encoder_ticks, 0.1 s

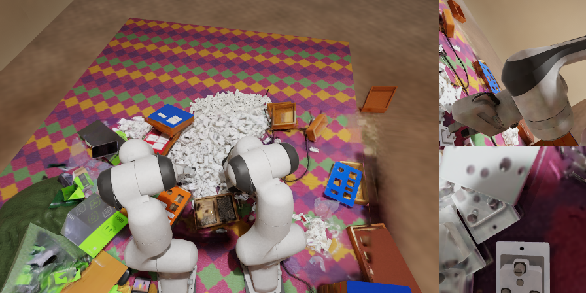R joints 8 17 7 -155 99 177 8, 334 -177 46, 13 12 -98, -72 -67 -17, 42. L joints -9 13 23 -140 -69 81 144, 391 85 238, -18 -98 -11, -55 1 83, 73. Camera -188 -7 1265, 56 -4 -82, -9 -100 -1
2140,2240,2122,287,3178,4065,2136,42,1945,2197,2305,459,1268,2969,3683,73

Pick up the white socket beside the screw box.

2145,2262,2113,306,3218,4064,2091,43,1945,2197,2305,459,1268,2969,3683,73
